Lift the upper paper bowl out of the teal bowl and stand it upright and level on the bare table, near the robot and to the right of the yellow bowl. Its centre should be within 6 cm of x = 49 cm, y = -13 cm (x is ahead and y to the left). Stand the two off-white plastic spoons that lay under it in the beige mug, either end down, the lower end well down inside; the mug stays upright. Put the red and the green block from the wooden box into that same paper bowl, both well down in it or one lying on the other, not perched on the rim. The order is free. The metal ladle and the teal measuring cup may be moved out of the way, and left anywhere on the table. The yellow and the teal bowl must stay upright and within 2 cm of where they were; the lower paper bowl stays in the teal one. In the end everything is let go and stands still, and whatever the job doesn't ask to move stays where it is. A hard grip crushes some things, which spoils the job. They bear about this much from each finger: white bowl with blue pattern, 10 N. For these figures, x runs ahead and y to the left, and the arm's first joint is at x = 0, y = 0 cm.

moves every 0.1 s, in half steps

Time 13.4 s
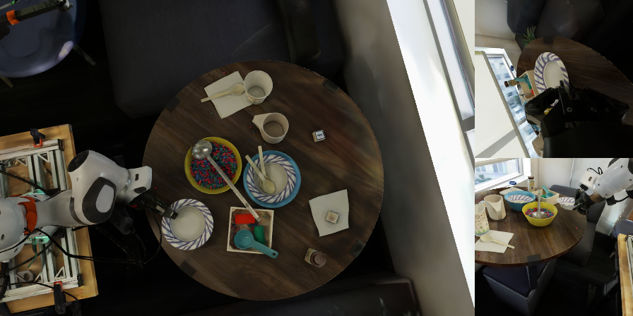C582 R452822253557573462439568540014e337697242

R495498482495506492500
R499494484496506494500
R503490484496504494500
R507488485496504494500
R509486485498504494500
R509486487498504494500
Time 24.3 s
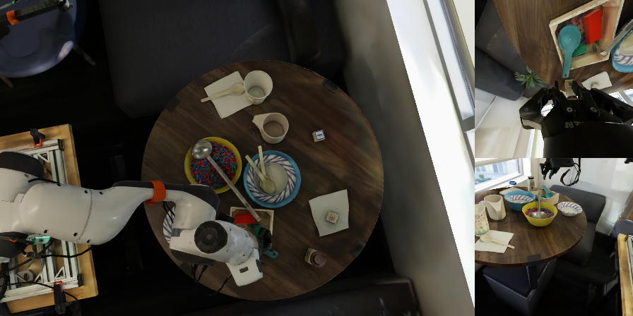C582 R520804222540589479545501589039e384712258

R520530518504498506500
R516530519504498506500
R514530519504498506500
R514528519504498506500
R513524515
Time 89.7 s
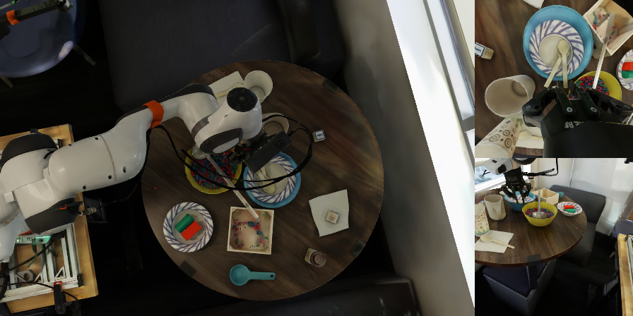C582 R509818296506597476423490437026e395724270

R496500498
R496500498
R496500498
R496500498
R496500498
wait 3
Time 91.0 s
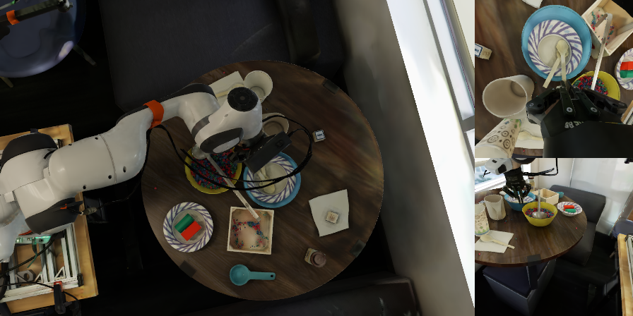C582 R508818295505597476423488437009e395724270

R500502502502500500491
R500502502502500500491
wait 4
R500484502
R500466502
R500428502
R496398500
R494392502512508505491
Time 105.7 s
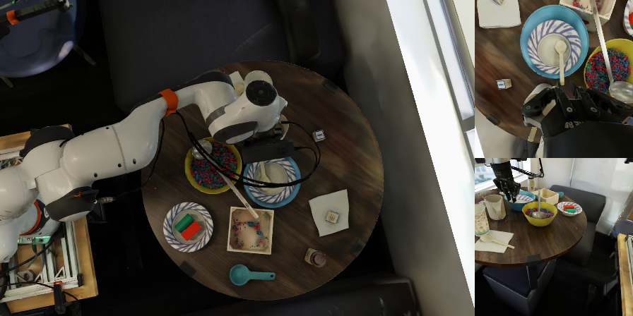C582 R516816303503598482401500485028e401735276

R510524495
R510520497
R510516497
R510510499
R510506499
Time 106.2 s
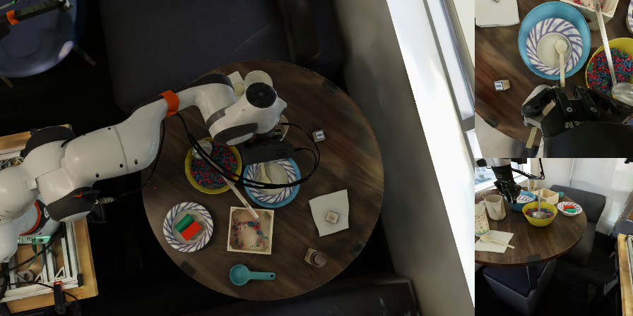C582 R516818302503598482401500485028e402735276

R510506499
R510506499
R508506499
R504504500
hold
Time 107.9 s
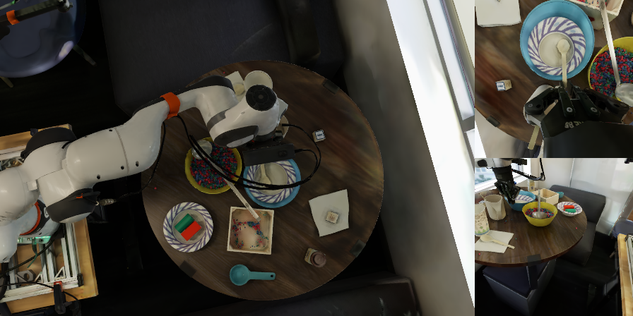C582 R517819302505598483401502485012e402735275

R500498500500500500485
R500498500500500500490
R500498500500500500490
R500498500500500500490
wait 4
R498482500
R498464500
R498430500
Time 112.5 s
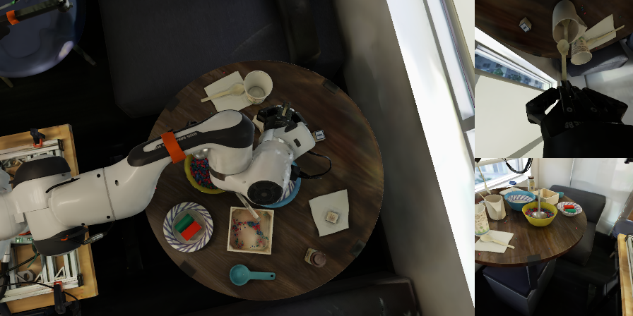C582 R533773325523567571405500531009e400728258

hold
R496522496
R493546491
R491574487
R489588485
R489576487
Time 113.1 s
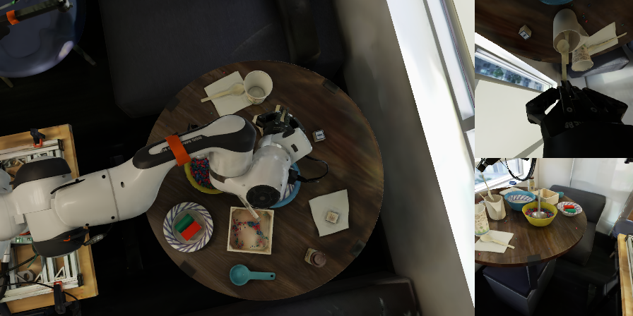C582 R533783323523567570405500531009e400728258

R489568489
R491556493
R493546493
R494540494
R496532496
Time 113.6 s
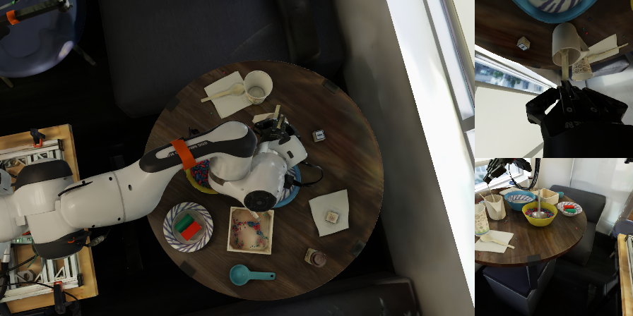C582 R532794321523567570405500531009e401728257

R496524498
R498520500
R498518500
R500518500
R500520500
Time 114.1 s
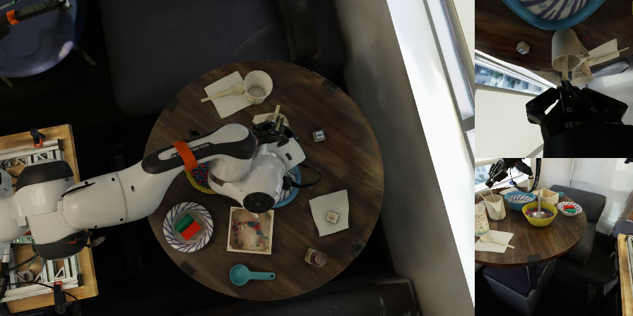C582 R531798320523568570405500531009e401729256

R500518500
R500512500
R500506502
hold
hold
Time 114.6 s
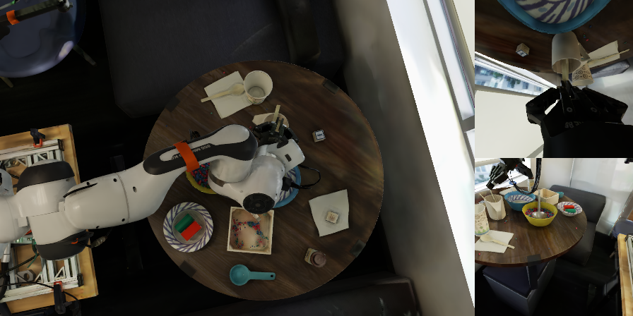C582 R531799320523567570405500531009e401729256

hold
hold
hold
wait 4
R500500500500500500518
R500500500500500500518
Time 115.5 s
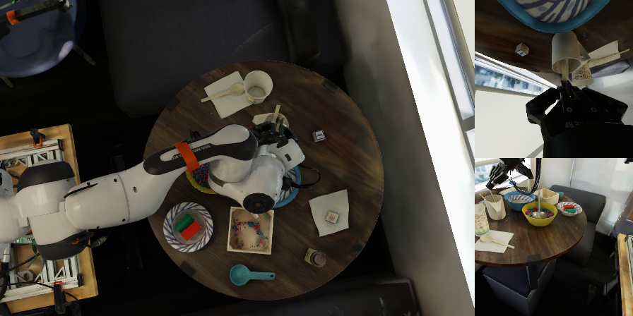C582 R531799320523567570405500531013e401729256

R500500500500500500518
R500500500500500500509
hold
hold
hold
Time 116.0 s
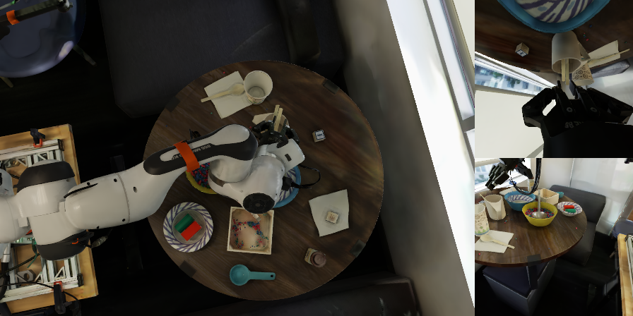C582 R531799320523567570405500531027e401729256

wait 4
R492476475
R484452451
R474418430
R461392419
R454380425498498502540
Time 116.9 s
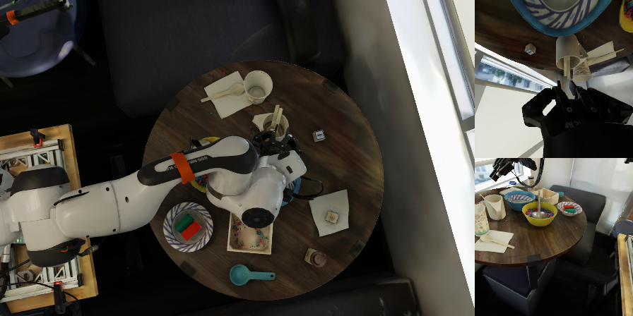C582 R532789311525566571405501532028e398726253

R453382438498498504540
R459420463498498504540
R467460483498500506540
R473492494499500508538
R478506498499500508529
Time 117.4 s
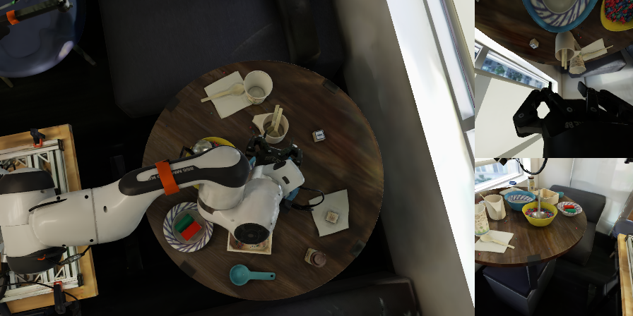C582 R528776305525566571405503531072e393720250

R482504497499500508520
R484500497499500508510
R488496495498502506500
R492496495
R494496496
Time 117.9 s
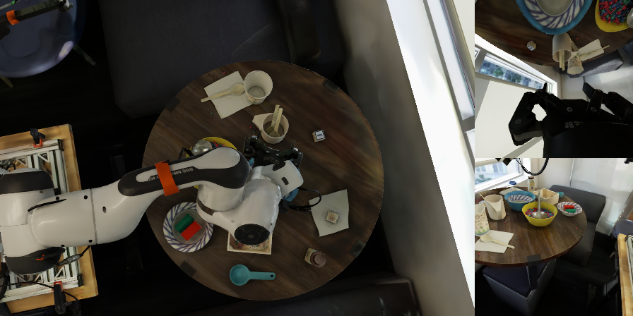C582 R527777304523566571405500531087e392719250

R496500500
hold
R500504502
hold
hold
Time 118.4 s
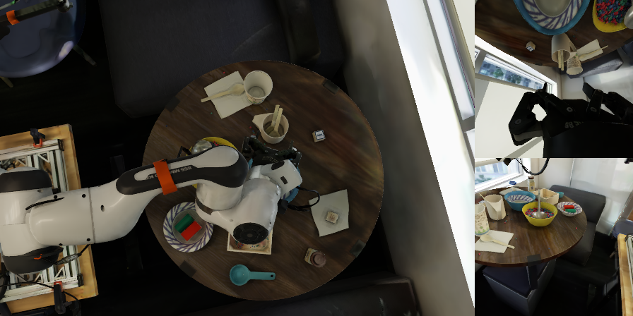C582 R526777304523567571405500531087e392719251

hold
hold
hold
hold
hold
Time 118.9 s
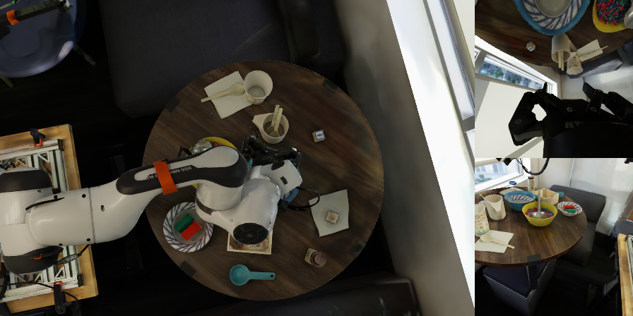C582 R526777304523567571405500531087e392719251

hold
hold
hold
hold
hold
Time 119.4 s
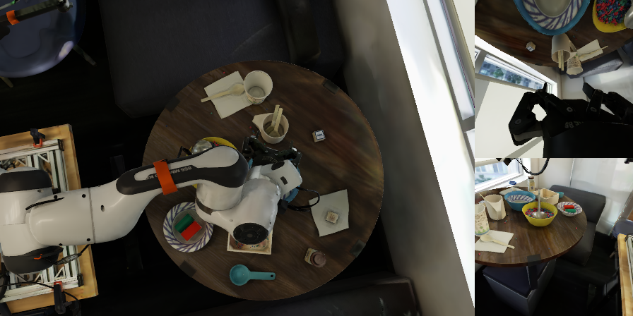C582 R526777304523567571405500531087e392719251

done
